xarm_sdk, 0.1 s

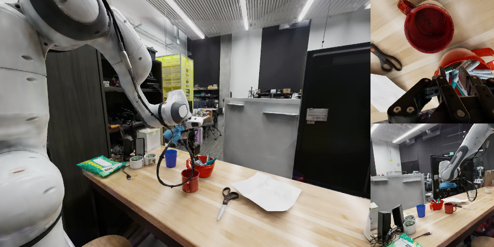R 574 -61 137, 24 -17 -96, 49 87 -3, 29. Camera -35 -407 447, 82 54 -19, 55 -84 -1
arm.set_servo_cartesian([574.2, -61.4, 136.6, -178.3, 16.8, 151.1])
arm.set_gripper_position(281)

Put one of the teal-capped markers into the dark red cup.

arm.set_servo_cartesian([607.4, -82.3, 138.0, -181.9, 13.0, 152.2])
arm.set_gripper_position(275)
